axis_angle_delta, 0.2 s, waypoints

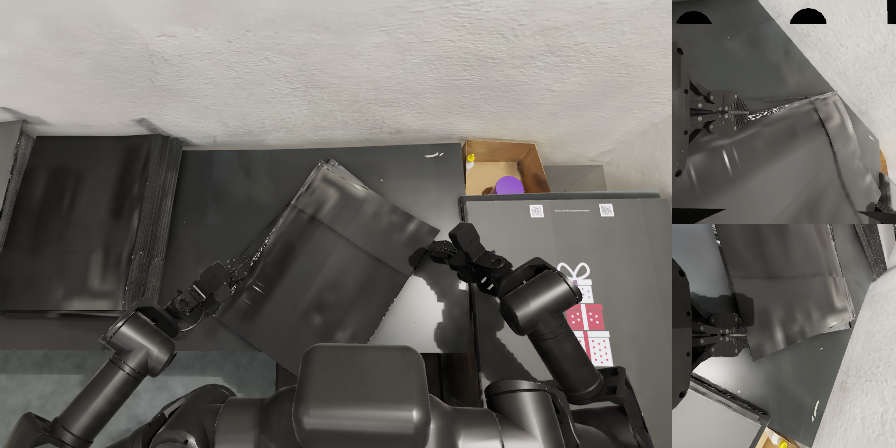R 360 -197 23, 38 44 -81, 66 -75 -9, 0. L 322 294 32, 58 -31 -76, -72 -64 -28, 0. Camera 145 -7 1083, 26 6 -96, 1 -100 -6

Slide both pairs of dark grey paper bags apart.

right position: 3.6 -1.8 -0.1; rotation: -0.44 -0.15 -0.88 0.4
left position: -6.4 -3.4 -1.1; rotation: 0.17 -0.06 -0.98 9.9
